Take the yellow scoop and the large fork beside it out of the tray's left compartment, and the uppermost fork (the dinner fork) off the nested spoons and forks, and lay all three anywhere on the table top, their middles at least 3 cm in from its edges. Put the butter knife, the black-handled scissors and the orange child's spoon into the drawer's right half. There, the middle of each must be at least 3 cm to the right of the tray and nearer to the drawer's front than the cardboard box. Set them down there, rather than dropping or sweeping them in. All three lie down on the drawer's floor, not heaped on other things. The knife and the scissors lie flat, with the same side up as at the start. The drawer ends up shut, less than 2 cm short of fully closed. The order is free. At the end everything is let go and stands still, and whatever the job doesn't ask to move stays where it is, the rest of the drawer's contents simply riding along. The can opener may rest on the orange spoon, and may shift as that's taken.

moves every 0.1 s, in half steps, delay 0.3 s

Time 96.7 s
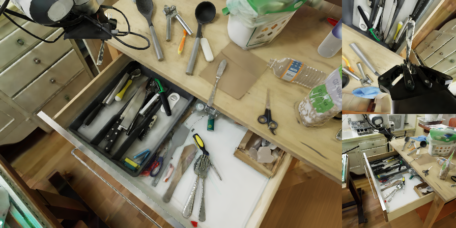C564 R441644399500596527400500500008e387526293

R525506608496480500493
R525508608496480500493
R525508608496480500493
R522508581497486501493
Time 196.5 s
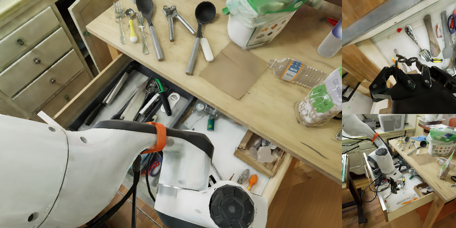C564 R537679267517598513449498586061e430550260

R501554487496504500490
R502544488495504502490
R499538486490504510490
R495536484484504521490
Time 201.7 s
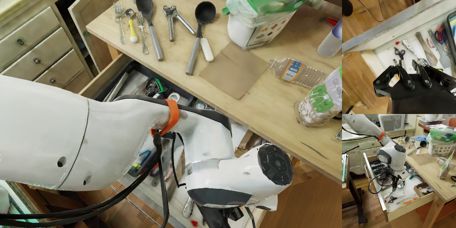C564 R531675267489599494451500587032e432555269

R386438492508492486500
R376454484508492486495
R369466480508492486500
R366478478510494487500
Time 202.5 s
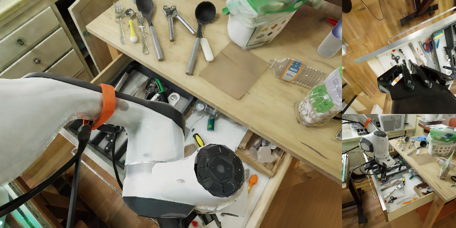C564 R512660264498600499448500586012e412532265

R371488477510494485494
R371488477510494485494
R373488478509494484500
R375498479510494483500
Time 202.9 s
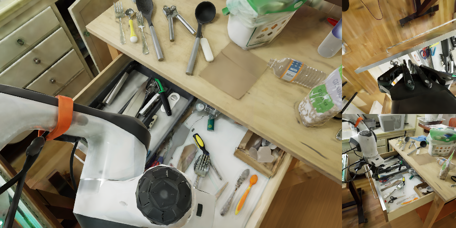C564 R500660260502600502447500585010e403525262

R376508480510494483500
R391526483509494484500
R406540484505496487500
R428554490501496489490
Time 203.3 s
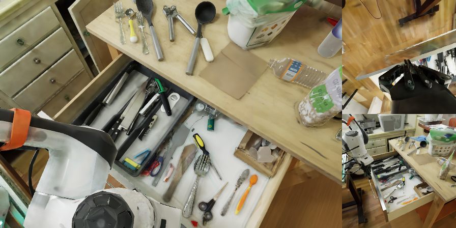C564 R484661255508599507445499584004e392520259

R446564495500496491496
R463574500499496493497
R473582499498496495500
R481588494496496495500
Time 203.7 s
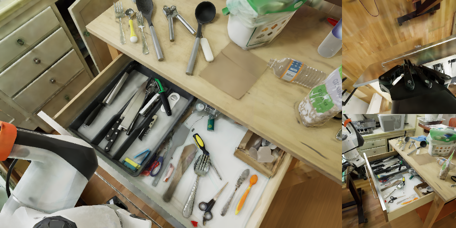C564 R475665253512599511445498583003e389518258

R487588490495496497500
R493566487495498497500
R496560486
R496552486495498497500
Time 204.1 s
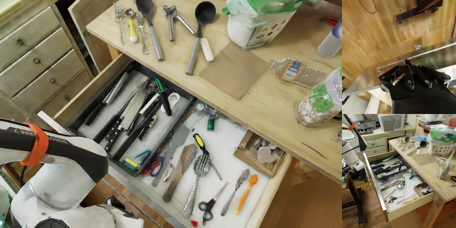C564 R471677255515598513444498583000e397522259

R493548487496498495500
R492538486495498497500
R490534485495498497500e530522487
R490528485494498499500
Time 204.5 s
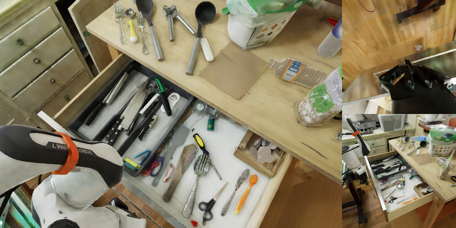C564 R472685255515598514443497582000e406527258

R489524487492498498500
R487524486492498498500
R485524485492498498500
R485524482492498498500
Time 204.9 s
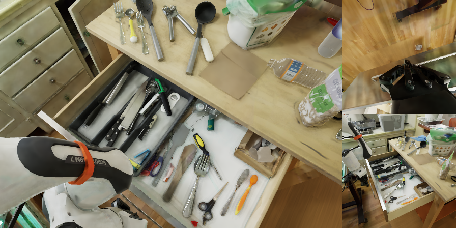C564 R472690255516598515443497582000e411531256

R486520481492500498500
R483514481494500499500
R483508481493498501500
R483502481491498500500
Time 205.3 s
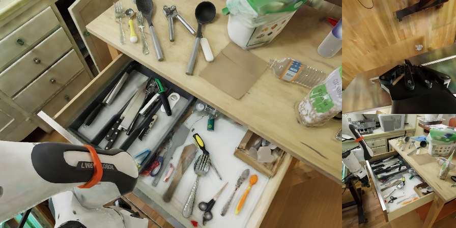C564 R473693256517597515443497582000e414533254

R482500483491498500500
R482500483491498500500
R480500487493498501500
R480500491
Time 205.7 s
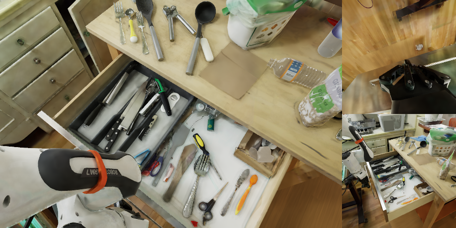C564 R473694256517597515443497582000e416534253

R482498495
R489496499
R496494500
R500494500
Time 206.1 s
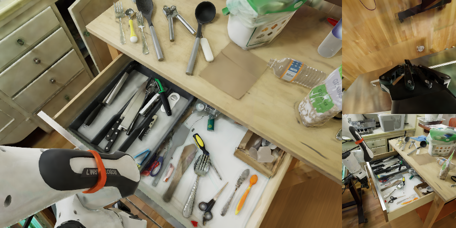C564 R472695254517598512443500582000e416534253

R502494501
R502494501
R502494501
R503494499
R502494501
R500496500
hold
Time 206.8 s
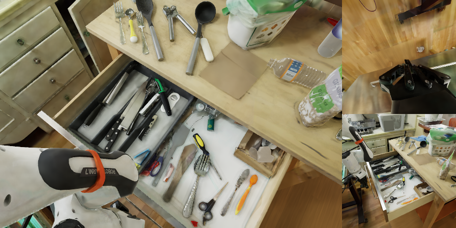C564 R471695254516598511442500582000e416534253

hold
hold
hold
hold
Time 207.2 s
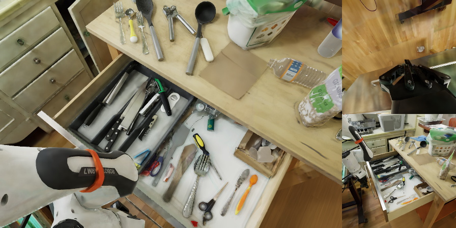C564 R471694254517598511442500582000e415534253

hold
R508500511
R513500521
R520500530
R528500536
R538500544501502498500
R546502549502502497500
R557504559504502493500
R570504575508502490500
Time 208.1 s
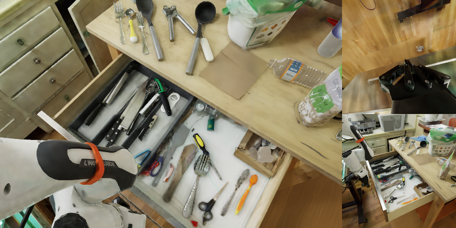C564 R471694257517598512442500581000e415534255

R585504595510502487500
R596504611510500485500
R602504618510500485500
R603504619511500483500
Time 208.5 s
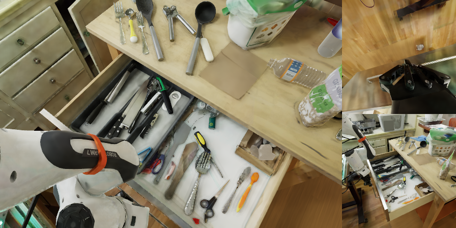C564 R474694261518598512442500582000e416534257

R603506616511500483500e551556490
R601506611512500486500
R599510605512500486500
R597510602510502485500e556570478
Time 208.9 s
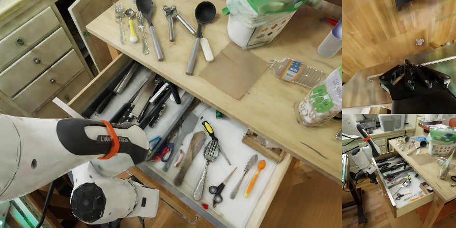C564 R483693274524596516442501582000e420538257

R594512602510502485500e557576472
R594512602512504486500
R596512603512506486500
R596512603512506486500
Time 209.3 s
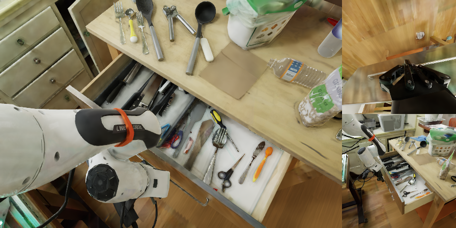C564 R491692285528594520441501581000e424542256

R597512606512506486500
R598512607510506485500
R598510607510506485500
R598510607511506483500
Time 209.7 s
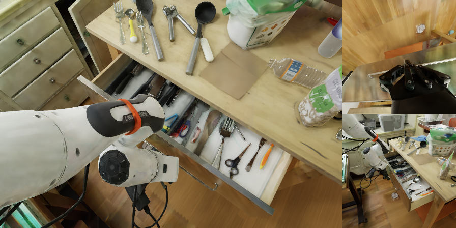C564 R499692297533592524441500580000e428548254

R598510607511506483500
R598510607511506483500e537576548
R596510603510508485500e531570560
R592510601510508487500
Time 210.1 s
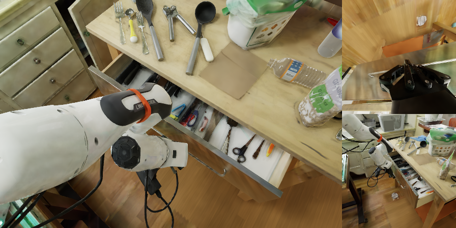C564 R508692308537589528440500580000e432555256

R587510591506506490500
R581510586505506491500
R576508581504506493500
R572508576503506495500
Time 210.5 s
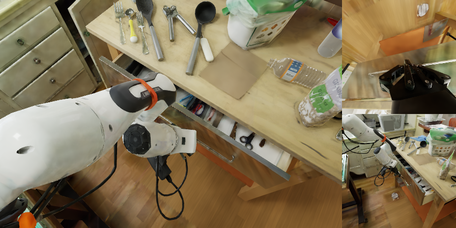C564 R518692322542585532441499580000e436561262

R560506561502504497500
R552502554
R545498550e487522568
R541496546e490520556
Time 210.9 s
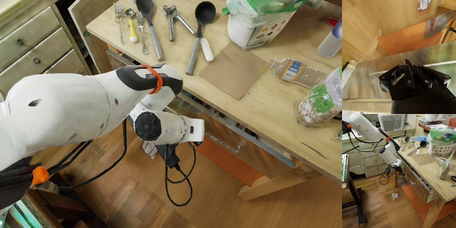C564 R525693330544584532441500581000e435564275

R539496542
R537496541
R537496541
R536496538
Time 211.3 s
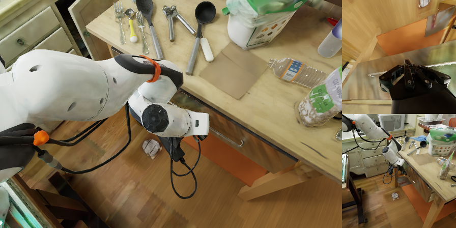C564 R529694335544584531442500581000e433565284

R537496541
R539496542503502495500
R540496543503502495500
R537496541503500495500
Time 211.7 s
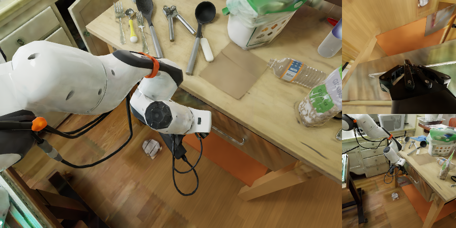C564 R530694337543585531442500582000e431565288

R536496538501500494500
R533496535501500494500
R531496531501500494500
R529498530503500495500
